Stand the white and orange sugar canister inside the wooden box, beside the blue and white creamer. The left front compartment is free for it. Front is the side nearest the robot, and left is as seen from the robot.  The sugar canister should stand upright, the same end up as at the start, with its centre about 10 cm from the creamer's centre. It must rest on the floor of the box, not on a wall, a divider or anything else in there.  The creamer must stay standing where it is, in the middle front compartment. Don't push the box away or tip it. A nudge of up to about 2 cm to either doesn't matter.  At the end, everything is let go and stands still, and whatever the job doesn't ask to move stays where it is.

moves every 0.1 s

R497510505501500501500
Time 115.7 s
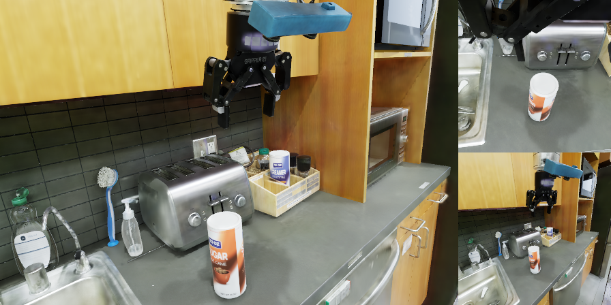C515 R504519364489596527416506446086e617466290

R494519510502500502500
R487538520506499506500
R483554527509498509500
R482569532513497511500
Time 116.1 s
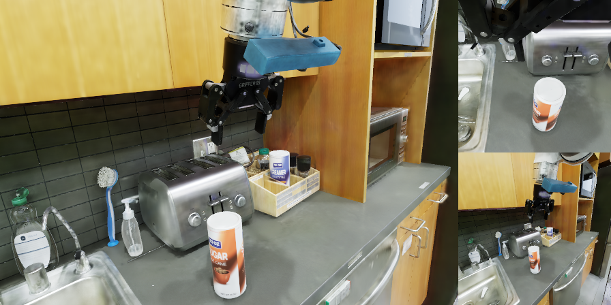C515 R500530369482594531417503445086e616465291

R483576534515497512500
R487573532515498512500
R489566529514498510500
R492551522510499508500
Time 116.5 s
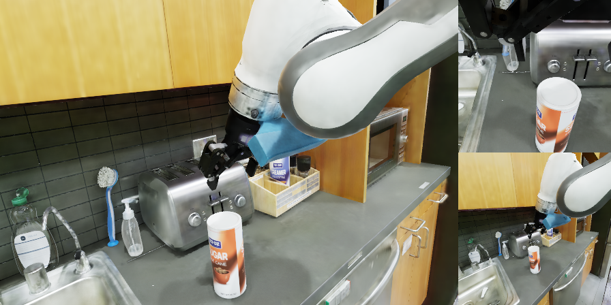C515 R495551378471586542419500442086e610463292

R493538517507499505500
R494521511504500503500
R495509508503500502500
R496501505
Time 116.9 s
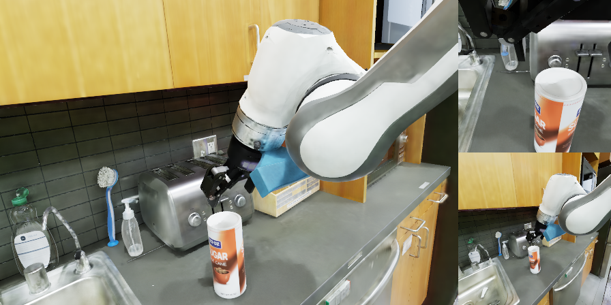C515 R494559380468584544419500441086e603461294

R497498504
R498498504
R499498504
R500499503
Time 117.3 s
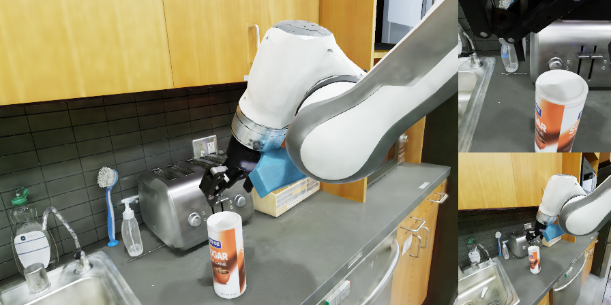C515 R493559381467583545419500441086e603461294

R500499502
hold
hold
hold
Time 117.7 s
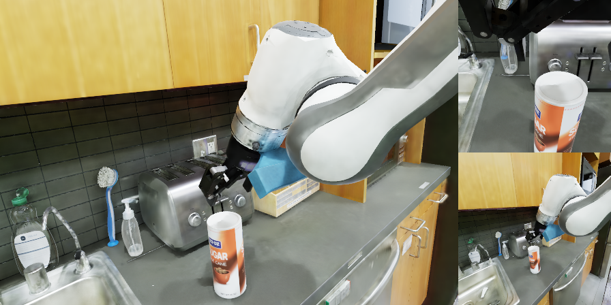C515 R493559381467583546419500441086e602461294

hold
R502511501
R503522503
R501537506
R498549509
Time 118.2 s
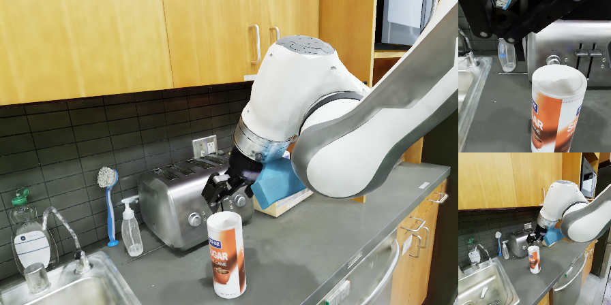C515 R494564383467582547419501441086e597460295

R492552513
R487552517
R483542517497500501500
R480532517496500501500
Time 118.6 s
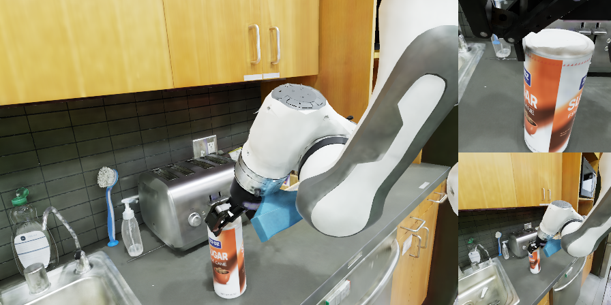C515 R493580387468582548419502441086e580459301

R480520514497500501500
R482512512
R487505509
R490501505
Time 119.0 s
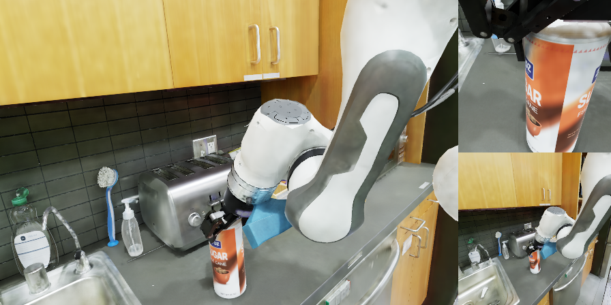C515 R490585390468583546419501442087e570460306

R492498502
R493497501
R493496501500500501460
R494496502500500501460
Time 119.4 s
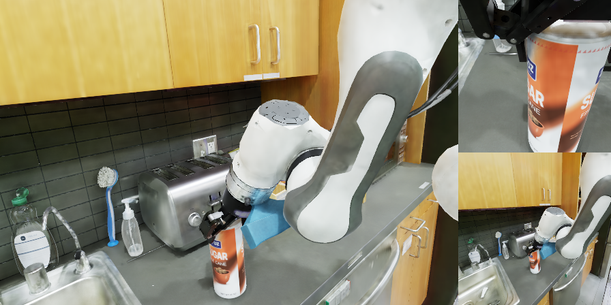C515 R489585390468583546419501442080e570460307

R495496502500500501460
R497498502499500501460
R497497502500500501460
R497498502500500500460
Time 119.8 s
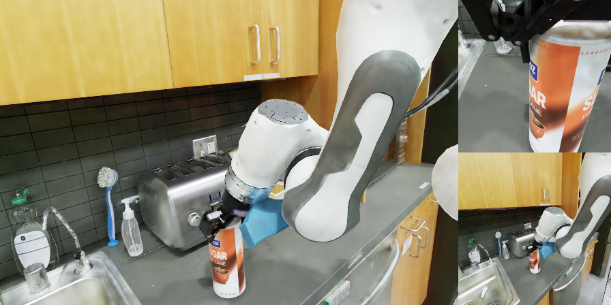C515 R489584390467583546419500442077e570460307

R498498501
R498498501
R499498501
R500498502
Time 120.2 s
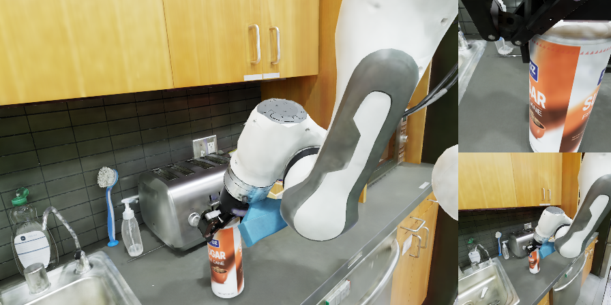C515 R488584390467583545419500442077e570459308

R501499501
R501499501
R502499501
hold
hold
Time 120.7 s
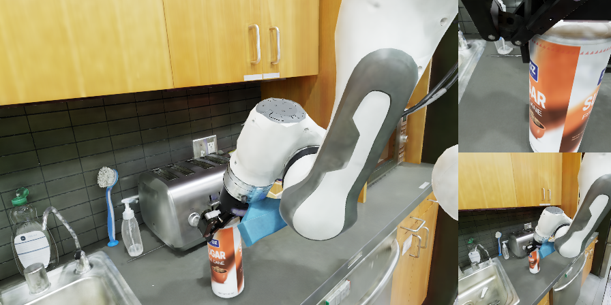C515 R488584390467583546419500442077e570459308

hold
hold
hold
hold
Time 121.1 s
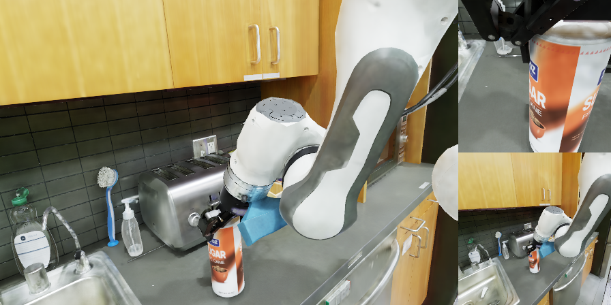C515 R488584391467583546419500442077e570459308

hold
hold
hold
hold
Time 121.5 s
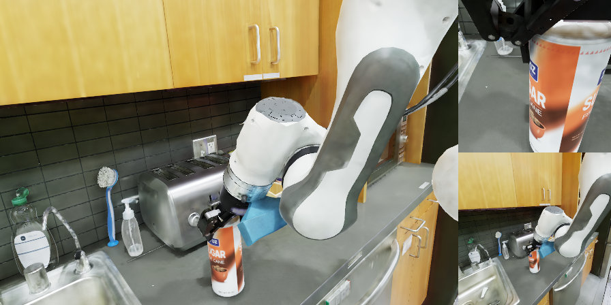C515 R488584391467583546419501441077e571459307

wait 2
R501492500
R502483500
R508467505
R515456509
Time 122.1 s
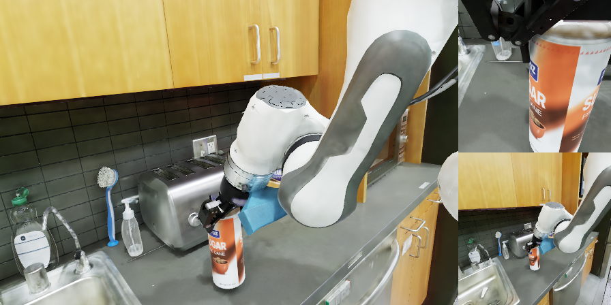C515 R489577392468583546419501442077e577458307

R528451518
R539450524500501500490
R549457530500502500490
R555464532500503499490
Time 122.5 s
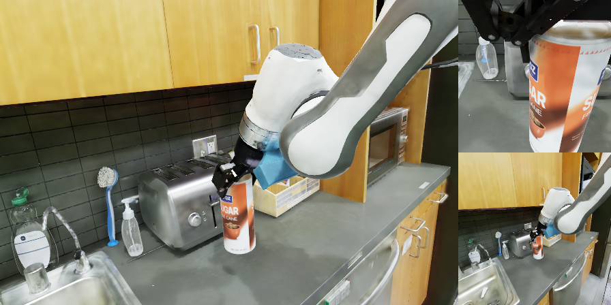C515 R499562402468582547418501443077e593457305

R559474535500504499490
R560481537500504499490
R559488539500505500490
R558494541499505500490
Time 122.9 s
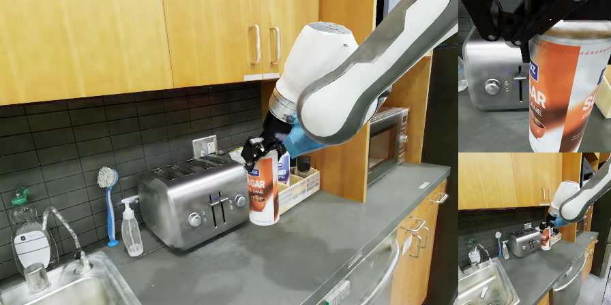C515 R516554415470582549415501447077e602458303

R556499544499505500490
R555503548500505499490
R552504553500506499490
R548505559501506499490
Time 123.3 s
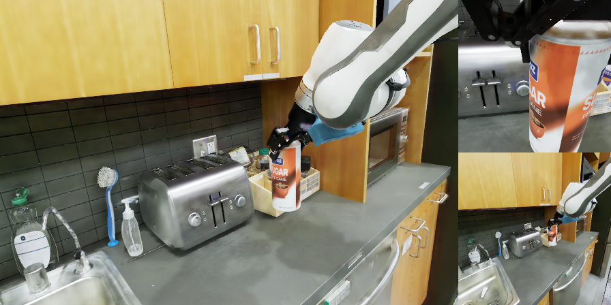C515 R533553428473582551412500452077e605457306

R540505567502506500490
R534506574502505500490
R523508580502505500490
R512509584501505499490
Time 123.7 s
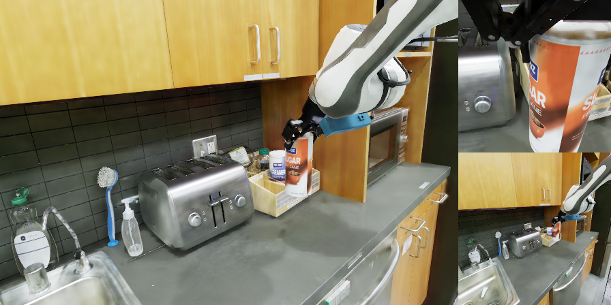C515 R546552447475580554409500458077e602455317

R492510585501505499490
R476510585501504499490
R462511580502503500490
R455512575
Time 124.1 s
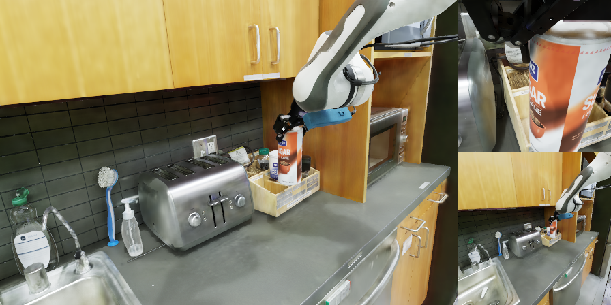C515 R541551468477580556408500462077e593455335

R458515563
R462517553
R470517540
R476516531
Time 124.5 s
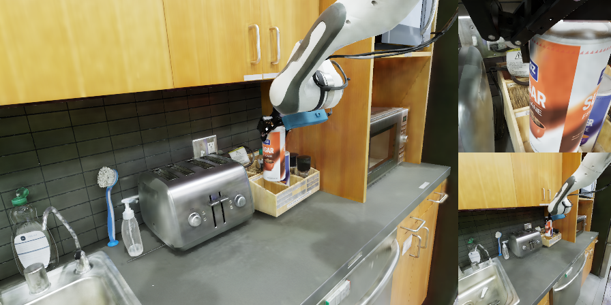C515 R532553481478579557408502461077e584458347

R484514521
R489511513
R493510508
R495509505
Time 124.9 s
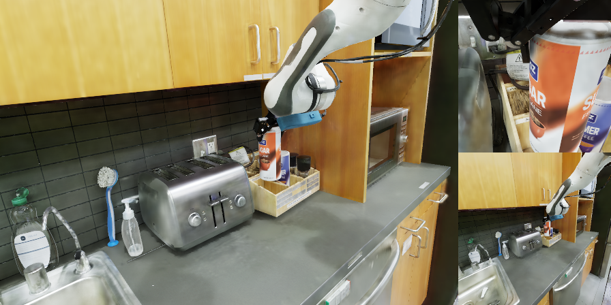C515 R530554484478579557408502461077e581459351

R495510503
R495510503
R496510503
R497507503
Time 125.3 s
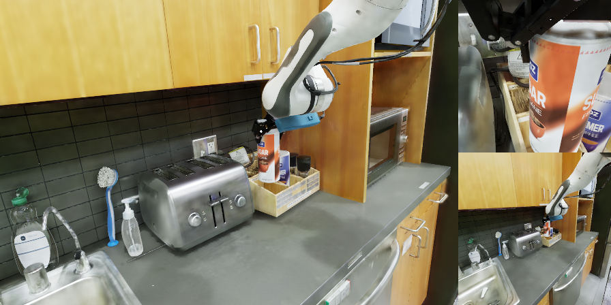C515 R528556484478580556408501462077e580460352

R500503503
R501500503
R502498502
R502498501
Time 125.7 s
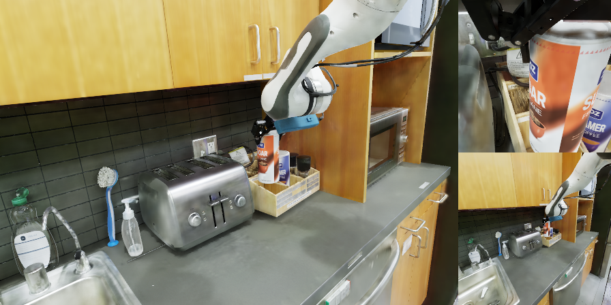C515 R528556485478580556407501463077e580460353

hold
hold
R500499498
R500500498
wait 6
R500507498
R499515498
R498526499499500499490
